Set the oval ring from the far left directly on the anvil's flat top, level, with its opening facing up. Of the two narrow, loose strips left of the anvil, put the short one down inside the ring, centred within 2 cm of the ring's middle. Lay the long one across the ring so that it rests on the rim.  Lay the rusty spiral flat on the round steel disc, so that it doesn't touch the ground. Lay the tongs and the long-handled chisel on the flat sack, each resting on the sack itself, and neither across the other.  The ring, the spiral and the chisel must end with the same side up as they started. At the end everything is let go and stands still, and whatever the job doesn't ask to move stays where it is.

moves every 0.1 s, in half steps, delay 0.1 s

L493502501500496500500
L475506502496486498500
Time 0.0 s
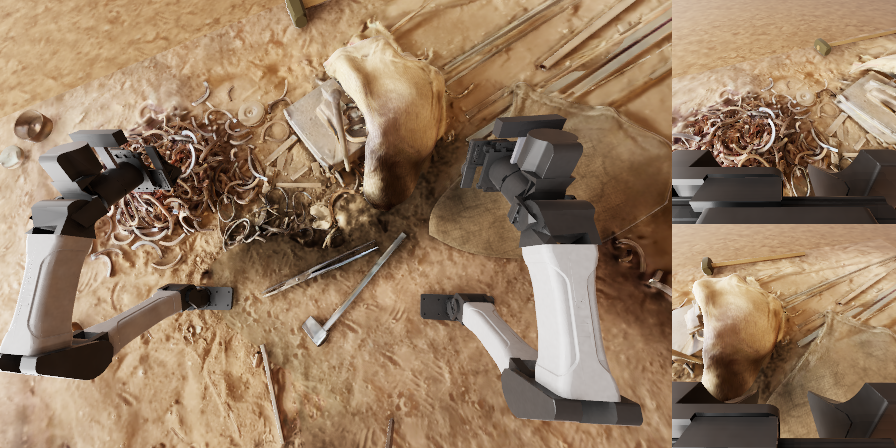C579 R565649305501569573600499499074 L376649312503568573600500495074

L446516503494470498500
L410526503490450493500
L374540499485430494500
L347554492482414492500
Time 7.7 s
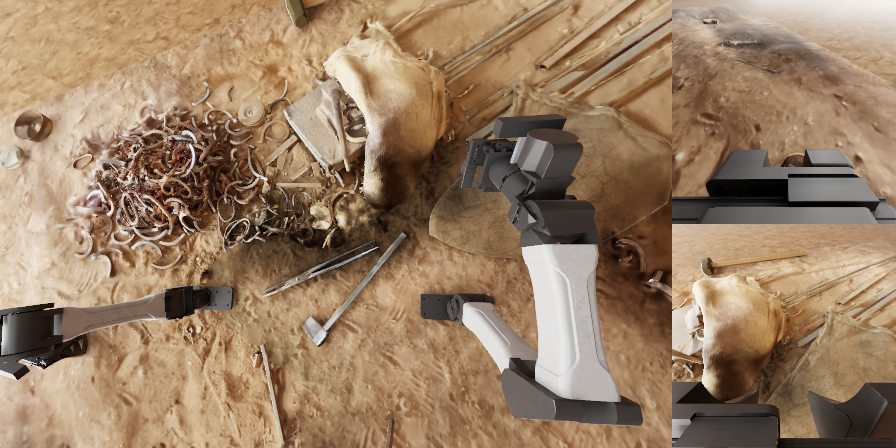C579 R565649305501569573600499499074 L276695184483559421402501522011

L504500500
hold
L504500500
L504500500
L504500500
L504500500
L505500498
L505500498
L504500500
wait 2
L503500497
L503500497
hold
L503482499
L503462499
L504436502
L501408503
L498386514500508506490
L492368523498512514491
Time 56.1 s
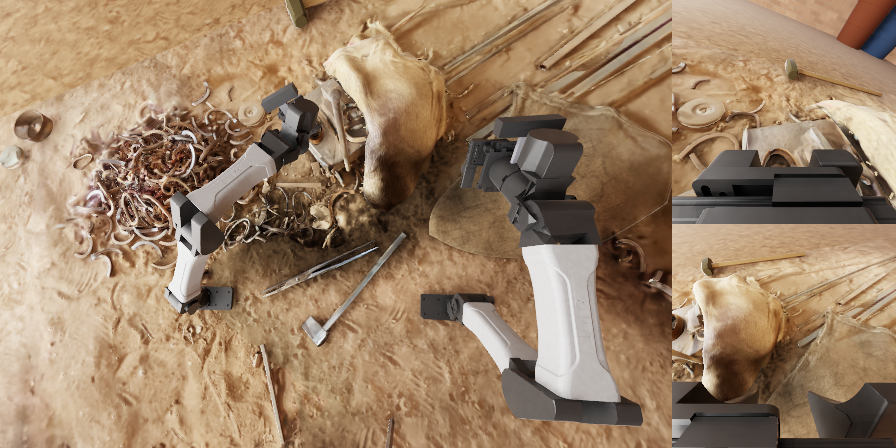C579 R565649305501569573600499499074 L462681363492549587593472525021

L503472499
L508460501
L514444502
L522430505509498493500
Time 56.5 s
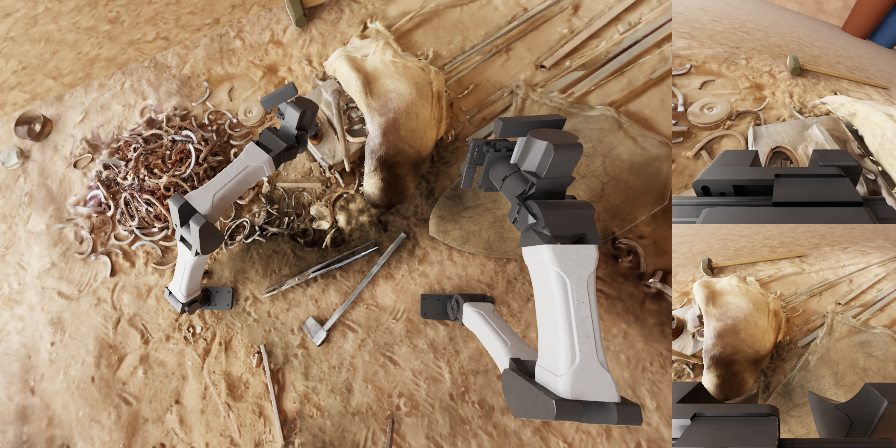C579 R565649305501569573600499499074 L460680360490554584594478526021

L529422499514498488500
L535424489516498487500
L530444486515502491500
L524442490517506490500
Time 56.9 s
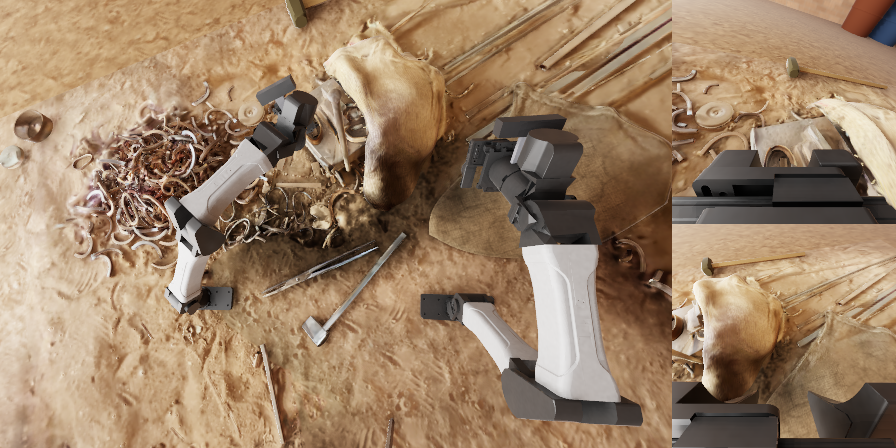C579 R565649305501569573600499499074 L461674358490555583594479525021

L514434497520510489500
L511422505523516486500
L519408512527522483500
L522402514529528482500
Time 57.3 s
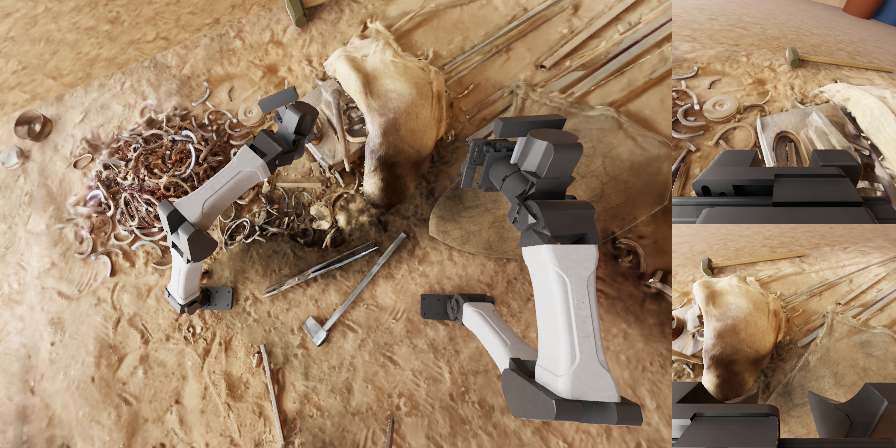C579 R565649305501569573600499499074 L459677351492559580597485521021

L524398510529534482500
L521400507529538484500
L516400503530544486500
L513400499530550486500
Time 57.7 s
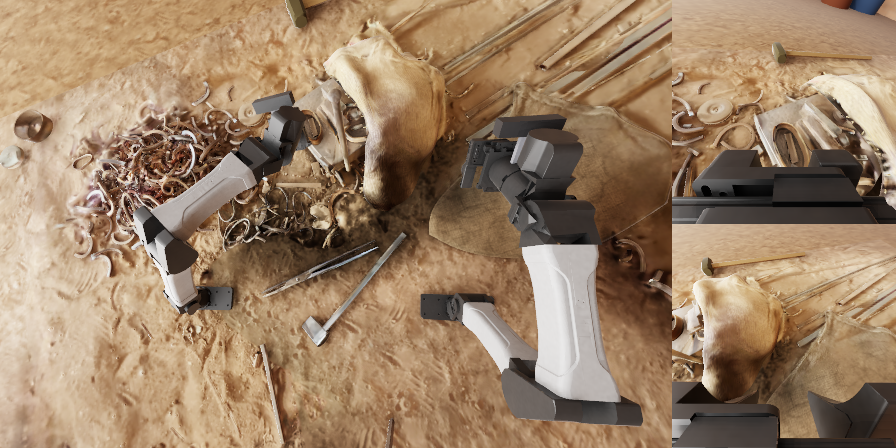C579 R565649305501569573600499499074 L458673345505560580599485505021

L512404497529554488500
L515406495529556488500
L519416497531558489500
L518426494530560491500
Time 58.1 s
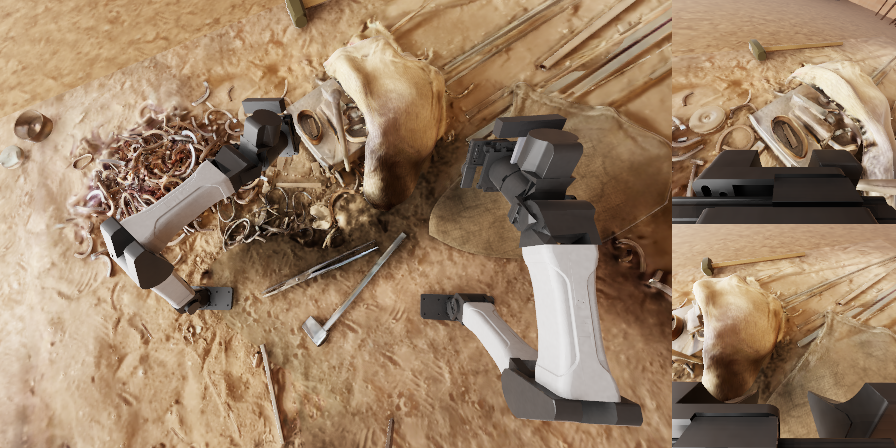C579 R565649305501569573600499499074 L455669339524562575597486480021

L518438493529560493500
L518444494529560493500
L517452496529560493500
L517456496529560493500
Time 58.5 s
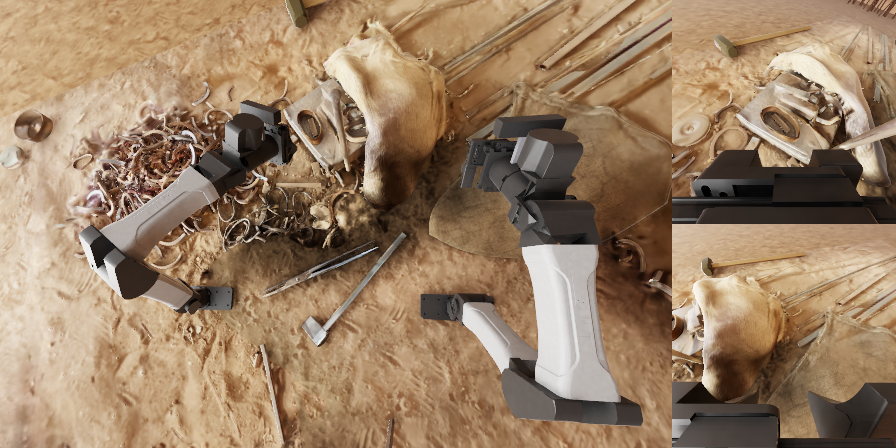C579 R565649305501569573600499499074 L453670332543564564588487454021

L516466498529560493506
L516472498529560493506
L516478498530560491506
L515482500532560492500
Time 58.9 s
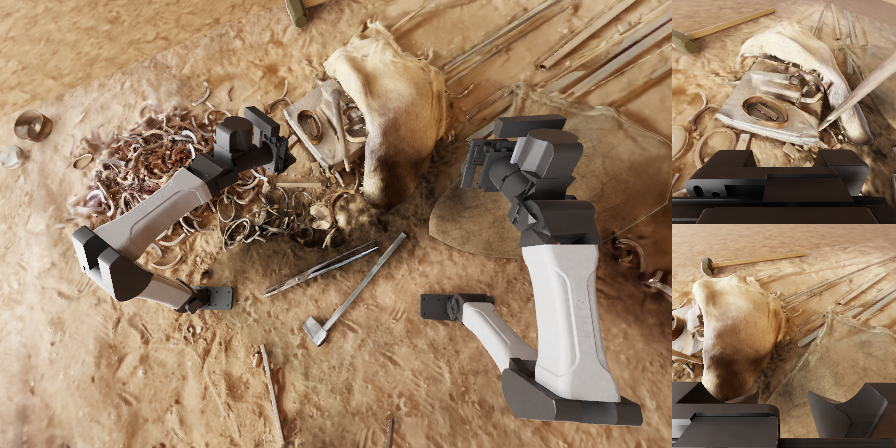C579 R565649305501569573600499499074 L451674327556566550575487435027

L514484502532560492500
L514486502531560494500
L511496500530560495505
L507512494527560498505
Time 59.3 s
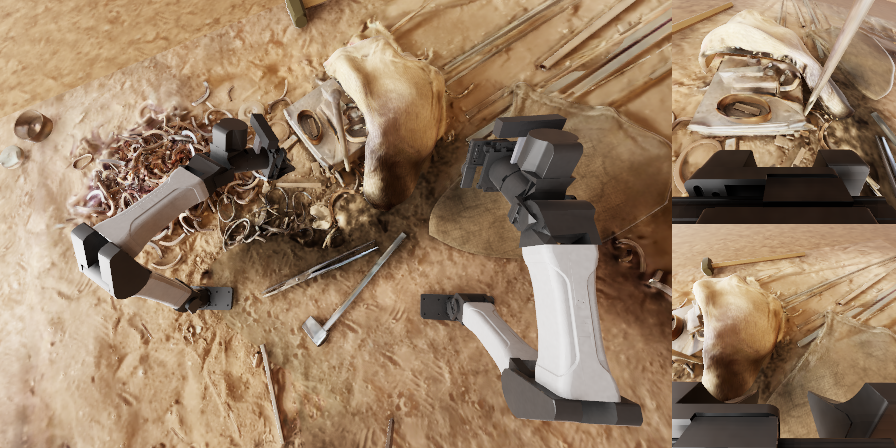C579 R565649305501569573600499499074 L450678322568565534553488416027

L503526493522560500505
L502536494519554501500
L504534502516544503500
L506524511517538501500
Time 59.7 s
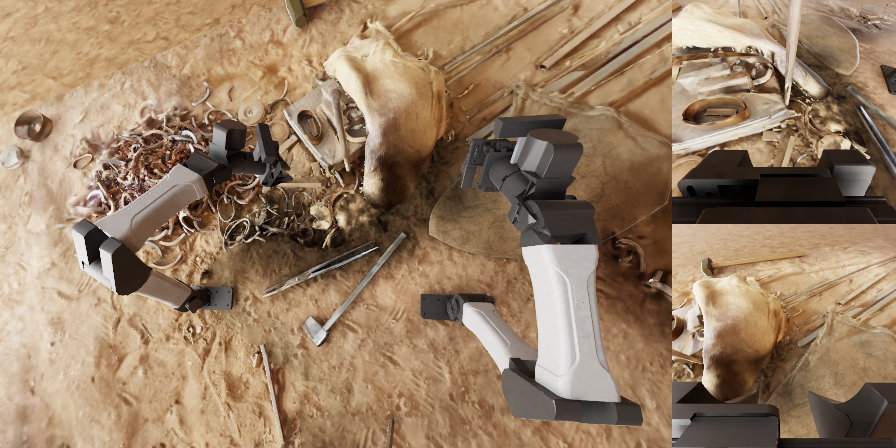C579 R565649305501569573600499499074 L448682316574565513525490404033

L511512520520532498500
L514502530524528495500
L514500534524524495500
L514498539522518494500
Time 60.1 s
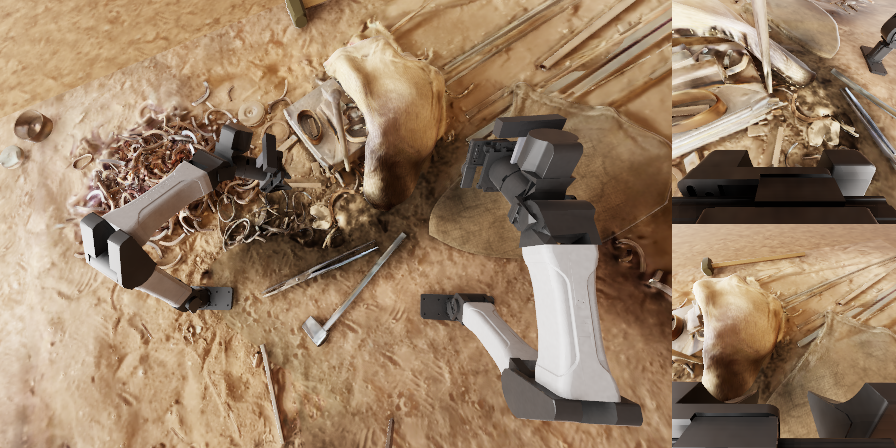C579 R565649305501569573600499499074 L446686311574568500510489401033

L515500541522518494500
L513502540522518494500
L513504540522516494500
L515500541522512494500
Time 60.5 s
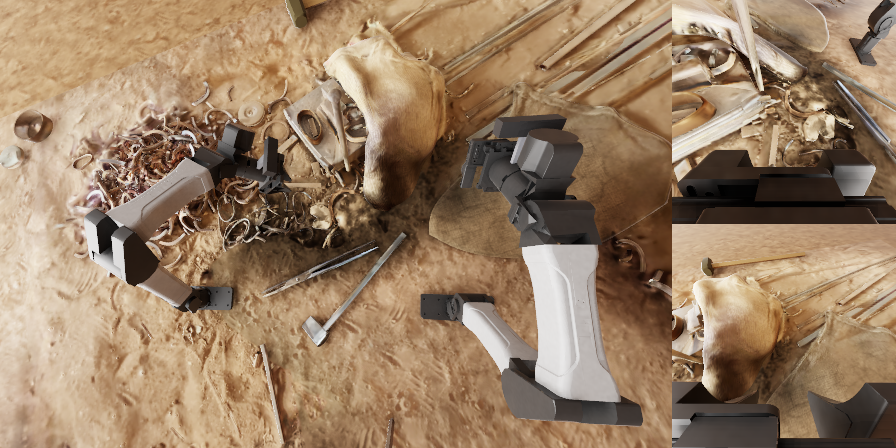C579 R565649305501569573600499499074 L446688310573568494502489401033

L518496545523508492500
L518492549523504492500
L519492552523502492500
L519492552521502491500
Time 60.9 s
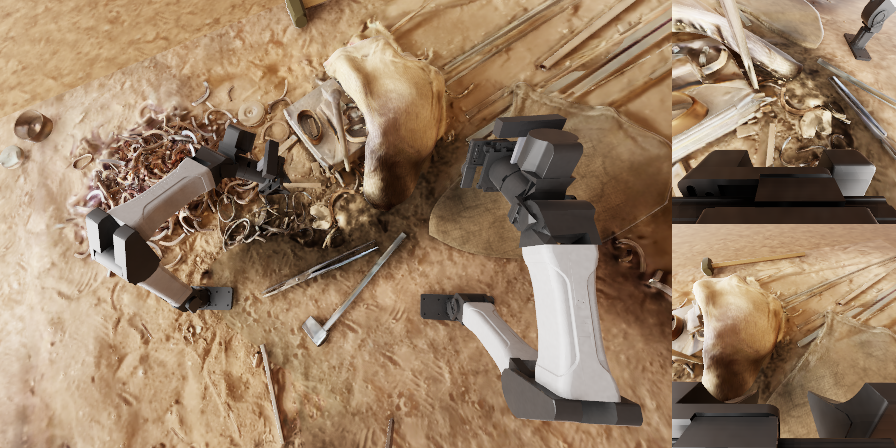C579 R565649305501569573600499499074 L445689309572568491498489401033

L521492552521502491500
L519492547521500491500
L516490539518500493500
L513490531516500494500
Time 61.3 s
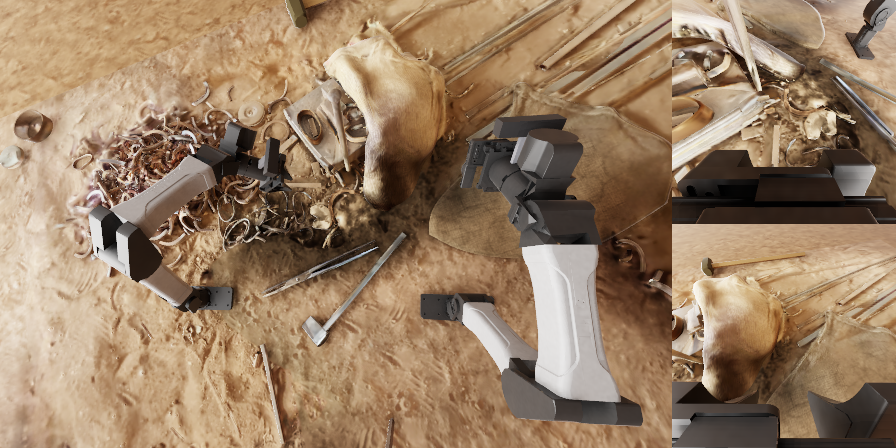C579 R565649305501569573600499499074 L446689312573568493497492400033

L511492526511500494500
L507496518508498497500
L504498510
hold
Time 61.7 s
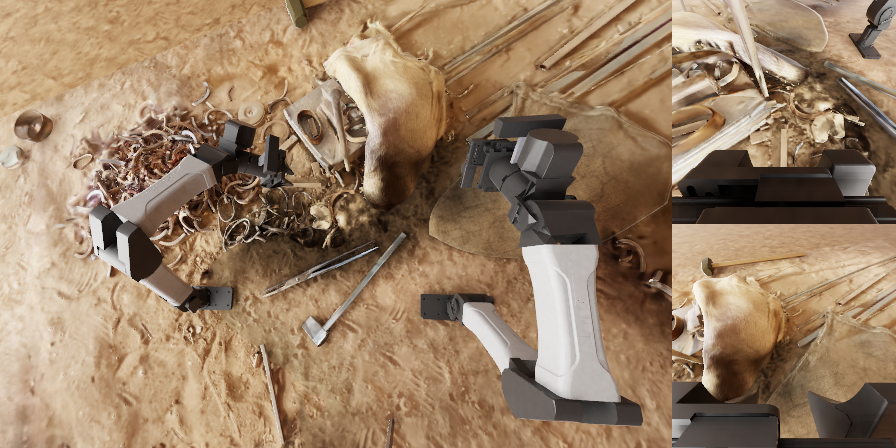C579 R565649305501569573600499499074 L448688315575566496497498400033

hold
L497502497
L497504497
L497504497
L497502497
L497502497
L497502497
L497502497
L497502497
L497502497
L497502497
L499502497
L499518497497502501500
L501534498
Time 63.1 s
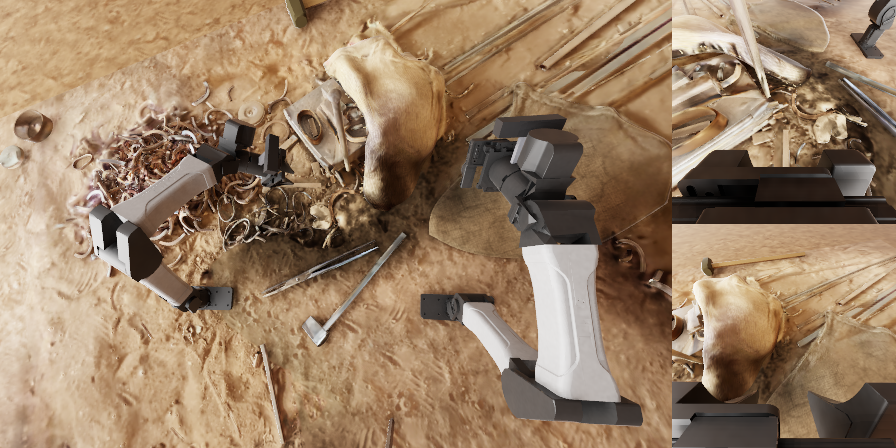C579 R565649305501569573600499499074 L448688316575566497497499400033

L501546498
L503552499498504499500
L500540500
L503534499
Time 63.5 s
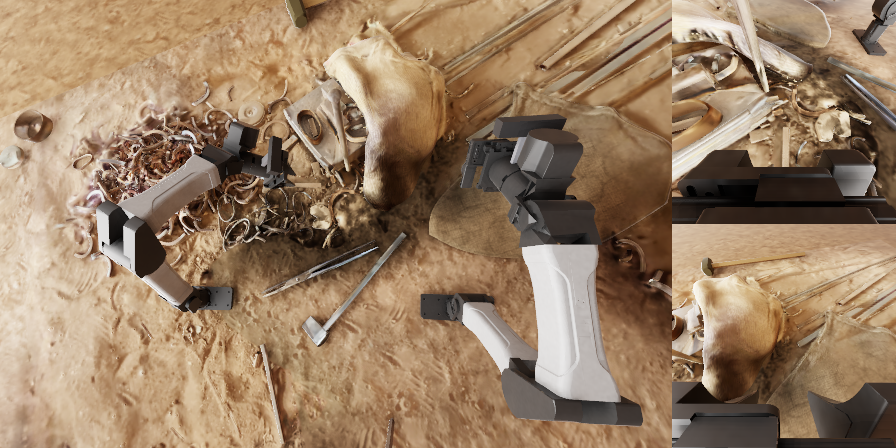C579 R565649305501569573600499499074 L448692316574567496497497400033

L503530499
L503530499
L502532496
L500530496
